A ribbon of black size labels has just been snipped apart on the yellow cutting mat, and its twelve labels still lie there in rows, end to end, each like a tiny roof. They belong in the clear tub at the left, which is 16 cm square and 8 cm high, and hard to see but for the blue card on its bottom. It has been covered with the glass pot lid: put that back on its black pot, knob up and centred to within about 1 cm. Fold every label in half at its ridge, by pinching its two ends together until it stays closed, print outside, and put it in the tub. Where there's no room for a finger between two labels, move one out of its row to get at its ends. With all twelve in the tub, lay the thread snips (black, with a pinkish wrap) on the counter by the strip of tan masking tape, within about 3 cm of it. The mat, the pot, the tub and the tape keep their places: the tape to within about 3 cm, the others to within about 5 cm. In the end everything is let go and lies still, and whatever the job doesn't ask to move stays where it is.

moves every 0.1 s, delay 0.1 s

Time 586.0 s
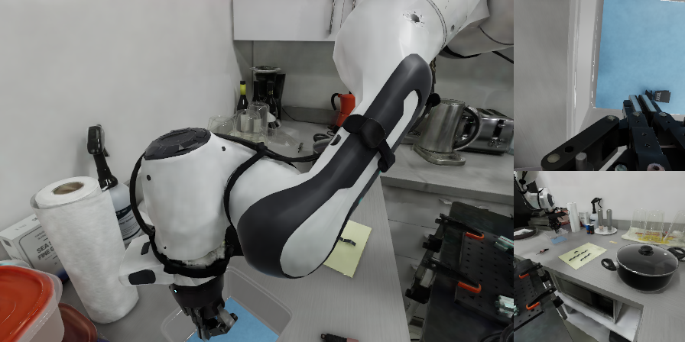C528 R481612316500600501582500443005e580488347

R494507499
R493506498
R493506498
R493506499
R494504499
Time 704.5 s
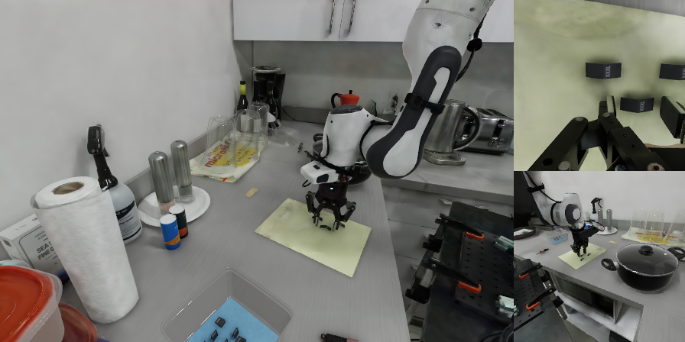C528 R553622397500600500590500456047e613464380

hold
R500501500
R501502500
R501502500
R500502500
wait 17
R500499500
hold
hold
hold
hold
hold
hold
hold
hold
hold
hold
hold
R500499500500500500460
R500499500500500500460
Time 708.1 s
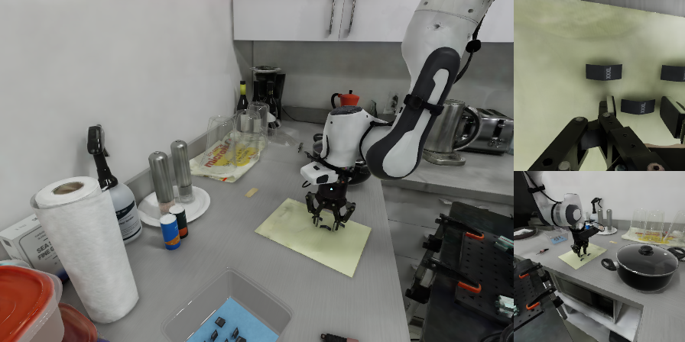C528 R553623397500600500590500456045e613464380

R501499500500500500460
R501499499500500500464
R501499499500500500473
R501499499500500500482
R501499499500500500491
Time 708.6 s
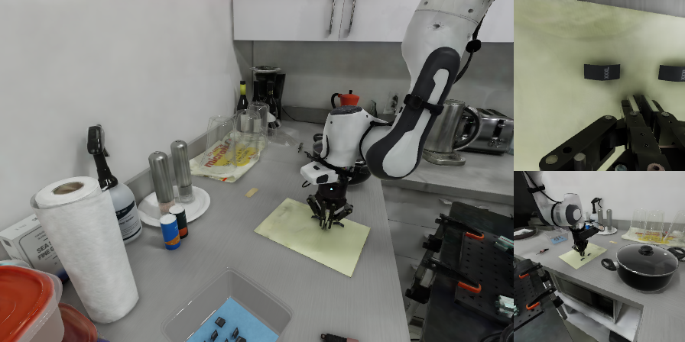C528 R553622397500600500590500456005e613464380

R501499499500500500495
R501499499500500500495
R501499499500500500495
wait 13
R500486500
R500471500
R495460493
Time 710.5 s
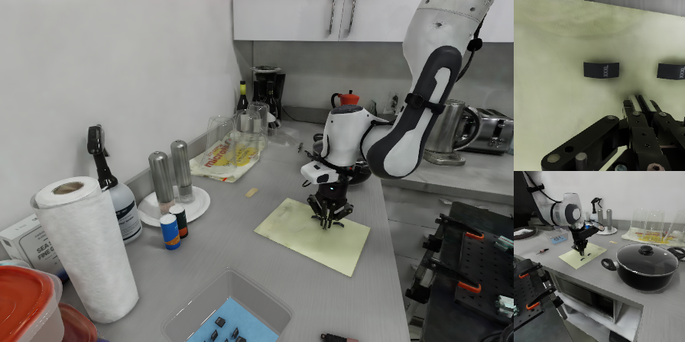C528 R552619397499600500590501456005e615462378

R494455486
R489461476
R486469467499498498495
R483479462499498497495
R480487460499499497495
